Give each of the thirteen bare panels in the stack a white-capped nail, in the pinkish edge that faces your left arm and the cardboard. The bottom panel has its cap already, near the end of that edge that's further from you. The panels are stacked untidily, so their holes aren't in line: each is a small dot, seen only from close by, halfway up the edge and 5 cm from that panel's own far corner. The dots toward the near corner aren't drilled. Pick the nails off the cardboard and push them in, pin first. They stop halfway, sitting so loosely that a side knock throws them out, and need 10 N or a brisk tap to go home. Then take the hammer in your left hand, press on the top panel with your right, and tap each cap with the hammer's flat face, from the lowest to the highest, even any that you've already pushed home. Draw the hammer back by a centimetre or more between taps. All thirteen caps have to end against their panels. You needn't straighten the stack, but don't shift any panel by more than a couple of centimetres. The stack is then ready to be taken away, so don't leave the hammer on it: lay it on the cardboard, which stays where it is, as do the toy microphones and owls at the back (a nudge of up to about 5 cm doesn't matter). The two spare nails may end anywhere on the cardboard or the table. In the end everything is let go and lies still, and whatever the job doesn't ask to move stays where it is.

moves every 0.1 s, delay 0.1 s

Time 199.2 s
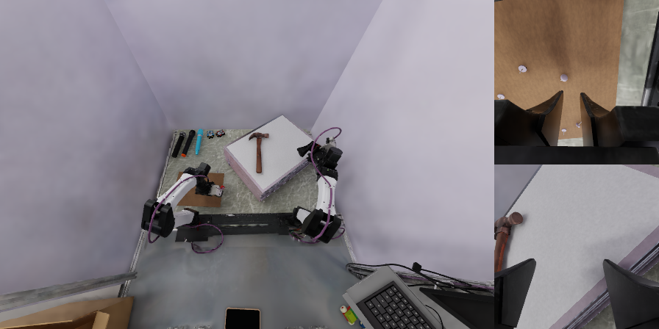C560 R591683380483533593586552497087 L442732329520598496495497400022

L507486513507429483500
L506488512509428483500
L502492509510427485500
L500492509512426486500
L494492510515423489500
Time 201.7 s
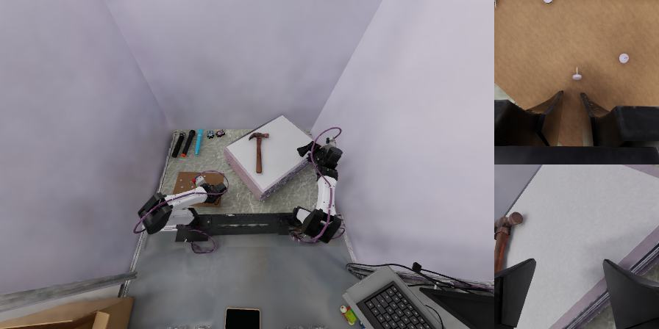C560 R591683380483533593586552497087 L441740330453575547574504567022

L496493512508499503500
L496494510508499502500
L496495508506499502500
L497496505504499501500
L499497503
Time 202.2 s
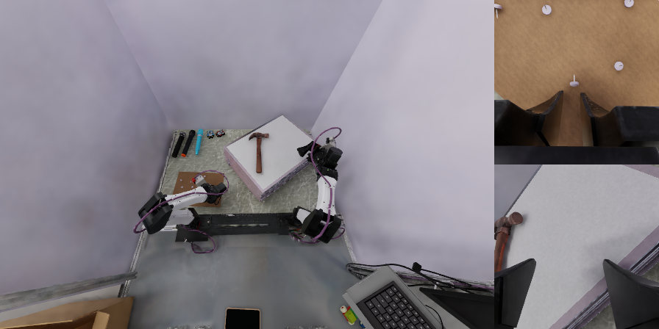C560 R591683380483533593586552497087 L440739332451570551573502568022

L500498501
hold
hold
hold
hold
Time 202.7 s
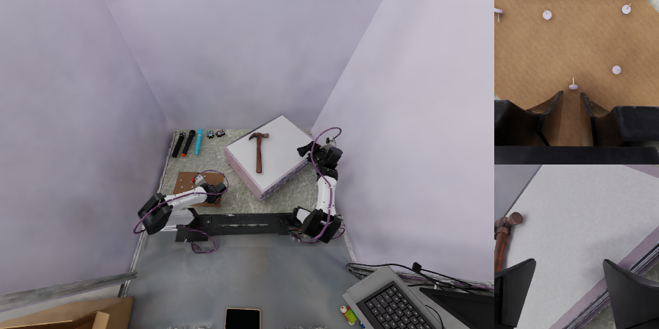C560 R591683380483533593586552497087 L440738333450569552573501568022

hold
L498505503
L496510506
L496512506
L498512504
L502508503499503501500
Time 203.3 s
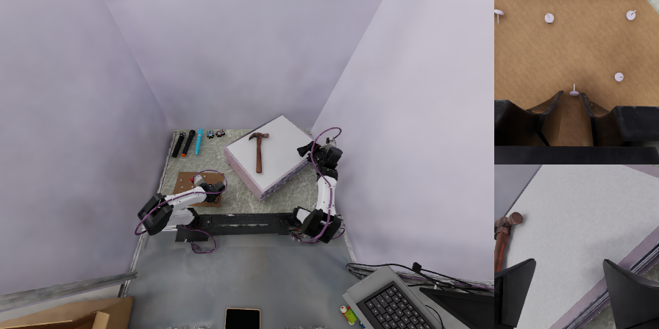C560 R591683380483533593586552497087 L438740334450570551571499570022

L502506502499503501500
L501505500498502501500
L500504499498502502500
L499504498498502502500
L499504498498502502500
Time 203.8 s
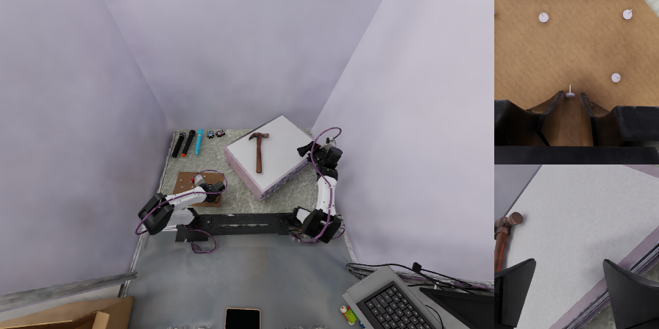C560 R591683380483533593586552497087 L439741335451569552572498570022

L499504498498502502500
L500502499
hold
hold
hold
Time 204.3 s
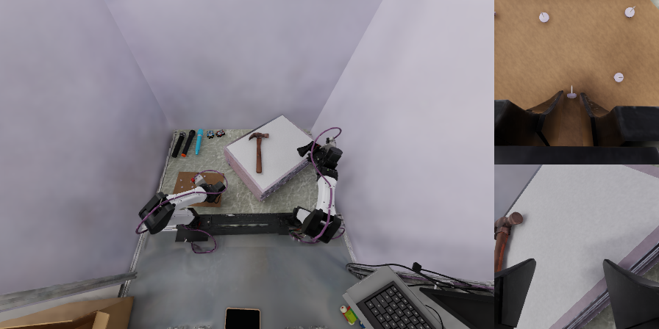C560 R591683380483533593586552497087 L439742335450569552573500569022

hold
L501500499
L501500499499500499494
L501500499499500499494
L500500499499500500489
L500500498499500500491
L500500498499500500492
